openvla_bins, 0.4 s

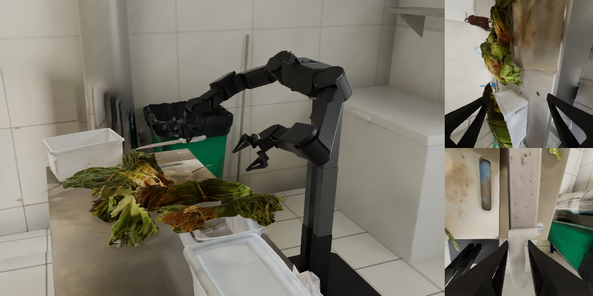R -173 -46 2250, -24 88 41, -48 -47 74, 34. L 77 47 1809, -81 58 5, 54 71 46, 99. Camera 833, 0 -94 -34

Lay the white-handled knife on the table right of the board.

108 150 161 128 154 138 0 135 158 159 108 104 175 255
